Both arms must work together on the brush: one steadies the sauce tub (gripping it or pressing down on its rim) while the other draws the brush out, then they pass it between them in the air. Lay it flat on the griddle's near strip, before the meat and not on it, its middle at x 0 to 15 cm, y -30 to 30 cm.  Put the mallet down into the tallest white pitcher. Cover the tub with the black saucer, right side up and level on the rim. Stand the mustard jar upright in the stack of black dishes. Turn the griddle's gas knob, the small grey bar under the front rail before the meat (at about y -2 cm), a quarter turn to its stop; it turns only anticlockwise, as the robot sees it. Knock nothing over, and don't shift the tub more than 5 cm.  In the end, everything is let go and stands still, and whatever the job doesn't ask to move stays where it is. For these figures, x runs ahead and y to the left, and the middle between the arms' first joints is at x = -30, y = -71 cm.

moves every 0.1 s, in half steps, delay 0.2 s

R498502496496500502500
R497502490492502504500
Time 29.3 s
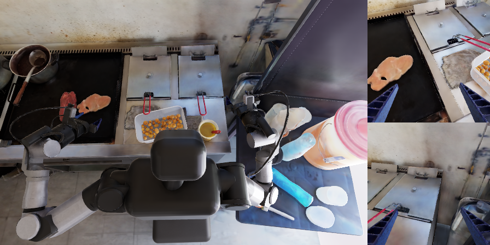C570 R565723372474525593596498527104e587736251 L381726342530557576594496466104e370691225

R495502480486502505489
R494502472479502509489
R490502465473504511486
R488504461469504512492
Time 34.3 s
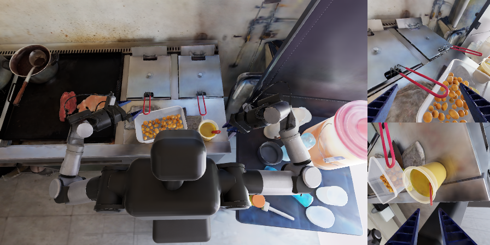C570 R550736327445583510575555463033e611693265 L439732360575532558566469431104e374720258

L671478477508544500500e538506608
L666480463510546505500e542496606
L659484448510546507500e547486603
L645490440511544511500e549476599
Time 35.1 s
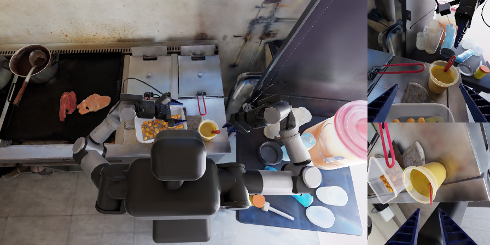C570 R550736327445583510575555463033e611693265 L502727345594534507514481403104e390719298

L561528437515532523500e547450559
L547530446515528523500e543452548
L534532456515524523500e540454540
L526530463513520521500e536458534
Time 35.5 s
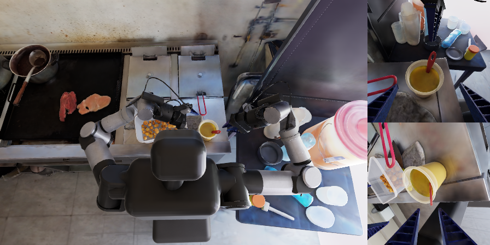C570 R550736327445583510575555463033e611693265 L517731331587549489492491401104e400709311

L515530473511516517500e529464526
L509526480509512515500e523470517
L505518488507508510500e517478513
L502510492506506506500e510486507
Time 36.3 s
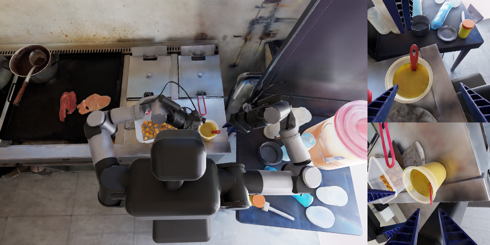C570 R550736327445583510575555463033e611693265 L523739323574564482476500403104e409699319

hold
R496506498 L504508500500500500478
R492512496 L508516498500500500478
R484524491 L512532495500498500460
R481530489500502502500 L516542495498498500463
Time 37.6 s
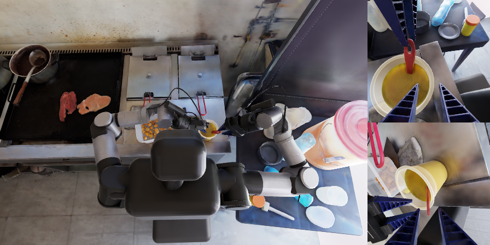C570 R545745326445583511574555462033e610697264 L528750321575564482476500403036e413705319

R492508502 L506510496
R492506502 L506510498
R492504502 L504508498
R492506502 L504508498
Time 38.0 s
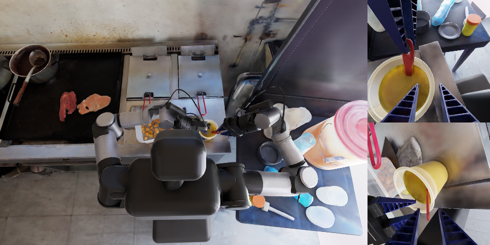C570 R544747326445583511574555462033e610698264 L530752321575564482476500403036e414706319

R492506502 L506508498
R492506502 L506508498
R496502500502500500467 L502504500500500500465
R498500500502500500467 L500502500500500500465
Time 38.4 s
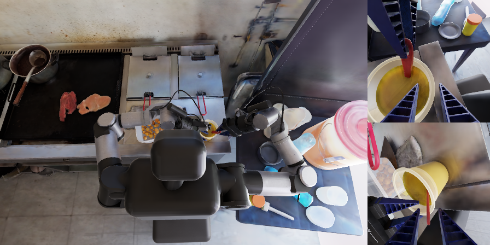C570 R543748326445583511574555462033e610699265 L531754321575564482476500403036e415707319

R498500500502500500481 L500502500500498500478
hold
hold
hold
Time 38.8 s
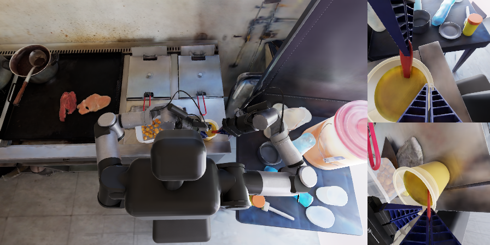C570 R542748326445582512574555463005e610699264 L531754321575564482476500403006e416707319

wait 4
R500494498
R502486498
R504470498
R508458498
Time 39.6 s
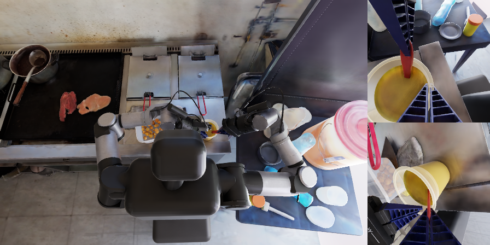C570 R542748326445582512574555463005e610699264 L531754321575564483477500403006e415707319

R510446499
R510438499
R514434499502500502496
R516432501
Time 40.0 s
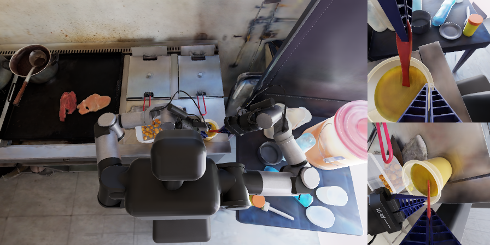C570 R544739325444582511574555462005e610696264 L531754321575564483477500403006e415707319

R522430501504496506496
R528426500503492510496
R536434498505490514496
R542444498509488519496
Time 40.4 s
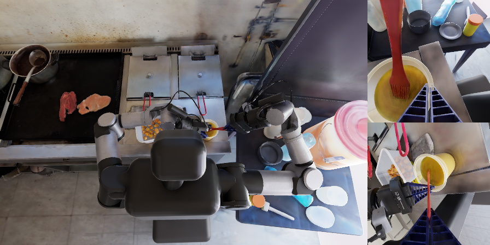C570 R547726324441580510573558465005e611692265 L531754321575564483477500403006e415707319

R544466494509486525496e503496482
R547484490509484527496e503494478
R549504489507486524496
R541508490505488522496
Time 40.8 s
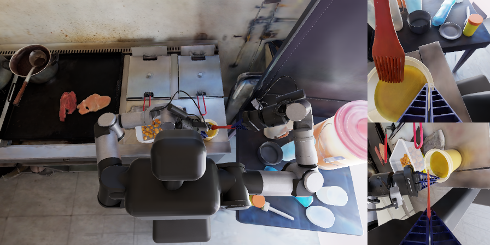C570 R555717322429570507567570477005e611692264 L531754321575564483477500403006e415707319

R532508492503490520496e502492494
R518502497503494512496e504472492
R518506497502498506496
R516504495504494508496
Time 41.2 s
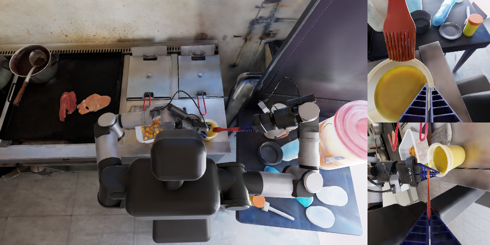C570 R562718320419559502558580486005e611693262 L531754321575564483477500403006e415707319

R516504495501494510496
R512502499502496508496e502470502
R512502499504496508496e504460498
R516506497500496506496
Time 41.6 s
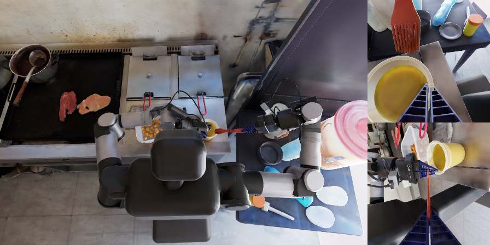C570 R566719319416554500554584490005e611691262 L531754321575564483477500403006e415707319

R514506497500496506496
R508500498
R504496500e502474500
R502496502e502474498
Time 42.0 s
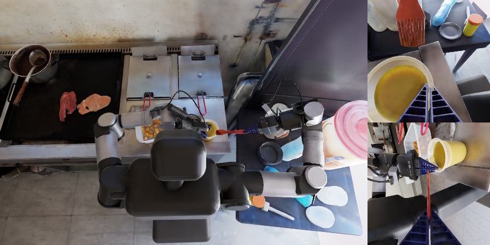C570 R568721318414551498551586492005e611687263 L531754321575564483477500403006e415707319

hold
hold
hold
hold
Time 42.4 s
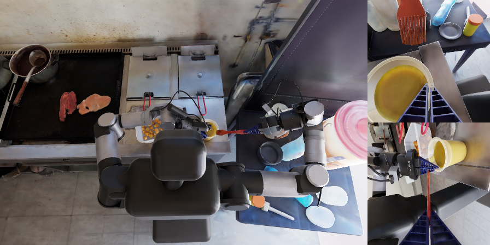C570 R568721317414550497550586492005e612685263 L531754321575564483477500403006e415707319

L500500500500500500538
L500500500500500500538
L502494500500500498528
L504490502500500498509
L504492502
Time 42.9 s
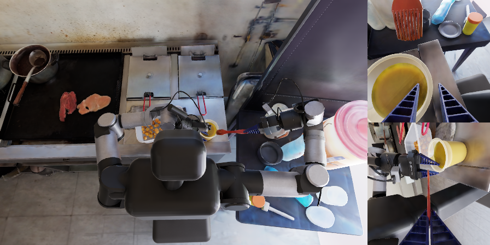C570 R568720318414550498550586492005e612684263 L530755320574565482477500403037e415707319

L504496500
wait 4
L502478502498500494500e492502498
L501424510493494480500e472502491
L493366520490490467500e451500483
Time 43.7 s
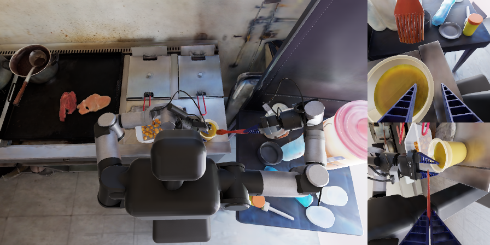C570 R568720318414550498550586492005e612684263 L531753321575564482477500403042e414707318

L481336523492488460500e441498479
L473348519498490464500e443498477
L475402511499494476500e463500484
L488460503501498490500e484500491
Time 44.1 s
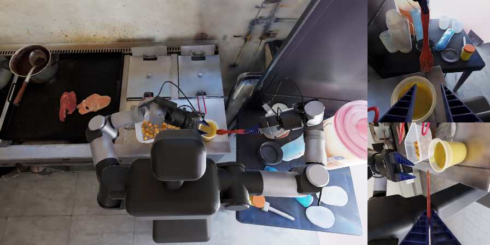C570 R568720318414550498550586492005e612684263 L529727324589544484483499401042e407707316

L494496500
hold
hold
hold
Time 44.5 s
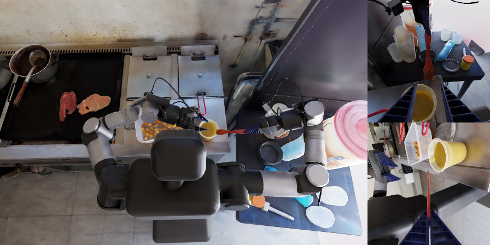C570 R568720318414550498550586492005e612684263 L527718325592537486484500401042e403707314

R486498501
R472496502
R448490503
R434488506e500476496
R444490503e500474500
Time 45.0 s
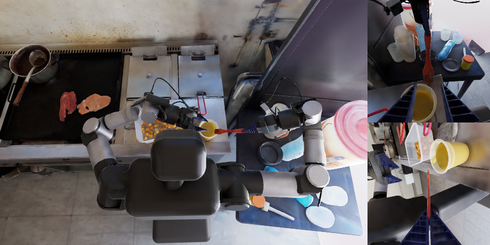C570 R565720319414551498550586492005e612684263 L527718325592537486485500401042e403707314

R446492501
R436490507
R442488505
R450488501
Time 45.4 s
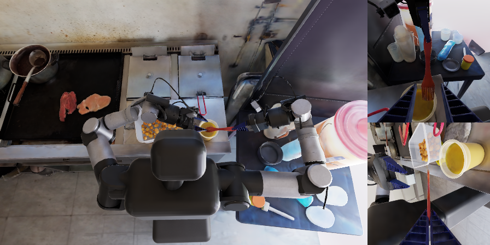C570 R552717321414550499550586492005e612681262 L527718325592537486485500401042e403707314

R456488502500498502496
R460490502
R476496501
R480494499
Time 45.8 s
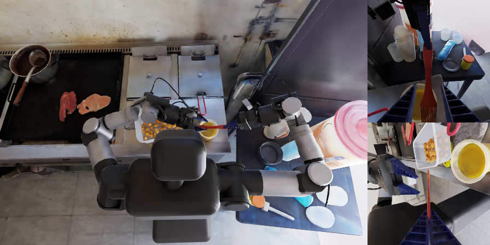C570 R543715322413550498550587492005e611679264 L527718325592537486485500401042e403707314

R480492501
R480492501
R484494499
R486494499
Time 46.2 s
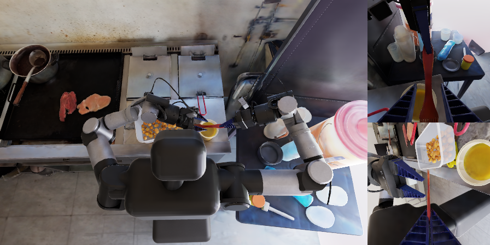C570 R538714322413549498549587492005e611677265 L527718325592537486485500401042e403707314

R490496499
R490498499
R488496499
R488496497
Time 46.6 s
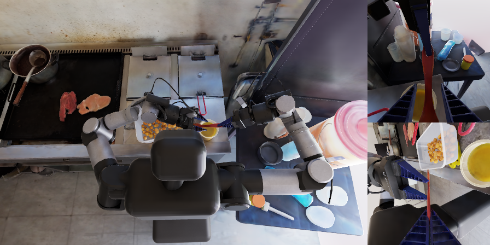C570 R536713323413549498549587492005e611676266 L527718325592537486485500401042e403707314

R494498498
hold
hold
hold
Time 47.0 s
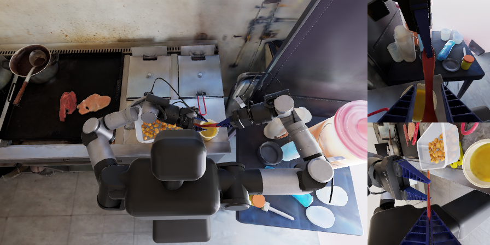C570 R535712323413549498549587492005e611675266 L526718325592537486485500401042e403707314

hold
L500498500500500500460
L500498500500500500460
L502498500500500500472
L502498500500500500485
L502498500500500500485
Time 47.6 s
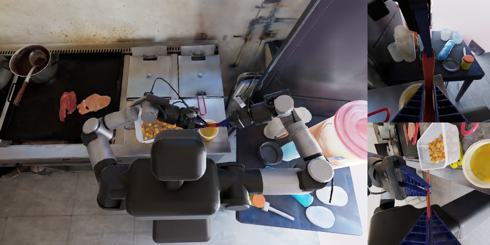C570 R535712323413549498549587492005e611675266 L526718325592537486485500401016e403707314

L500500500500500500485
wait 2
R500500500500500500521
R500500500500500500521
R500500500500500500516
R500498500
R512492499500500500533
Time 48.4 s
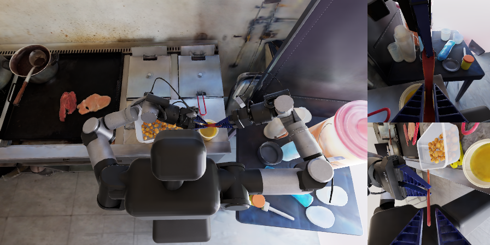C570 R535712323413549498549587492023e611675266 L526718325592537486485500401016e403707314

R524486497500500500533
R534482498500500500540
R536480498500502500540
R532482500500502500538
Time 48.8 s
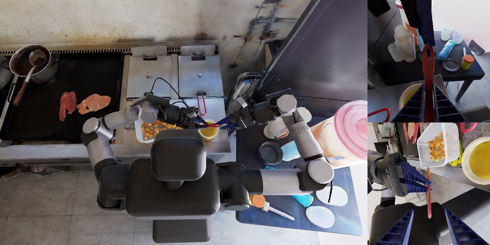C570 R537710322413550497550586493059e611676266 L526718325592537486485500401016e403707314

R526488501500502500521
R522490501500502500508
R514492501
R512494503
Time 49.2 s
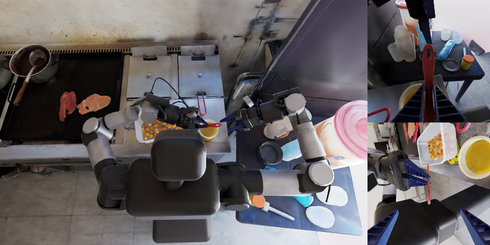C570 R543707321413550497550586492102e611676265 L526718325592537486485500401016e403707314

R512496501
R514494501
R514494501
R514494501
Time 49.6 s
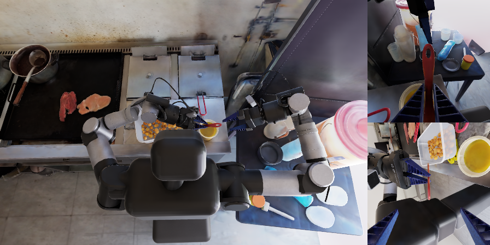C570 R545706321413550497550586492102e611677264 L526718325592537486485500401016e403707314

R510496503
R504498502
R502500502
hold
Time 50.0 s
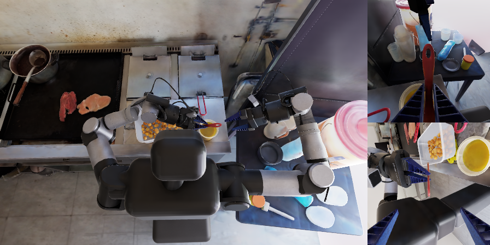C570 R547705321413550497550586492102e611677264 L526718325592537486485500401016e403707314

hold
L494498508498496500490e496502498
L477496525492488500490e481504487
L449494547484476499490e459508474
L420494568478464499490e438510457
L392496578474454499490e425510440
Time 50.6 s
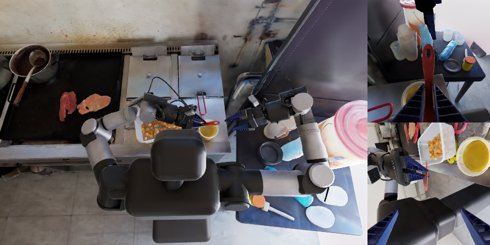C570 R547704321413550497550586492102e611677264 L523718328592537490491496400016e399707312

L367502583470448500490e416504425
L348510578468444504490e414492415
L334514565468440506490e415478405
L327518549469438510490e421464398
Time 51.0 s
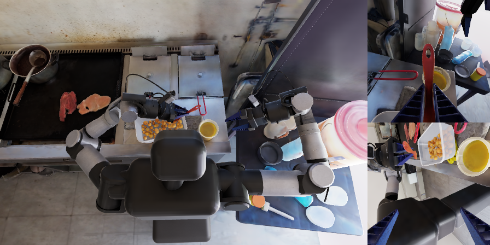C570 R547705321413550497550586492102e611677264 L500718344592537514524476406016e385708299

L330522529469440514490e431448400
L341520511471444516490e445434407
L358518496475450521490e458422418
L381516486477456523490e472416430
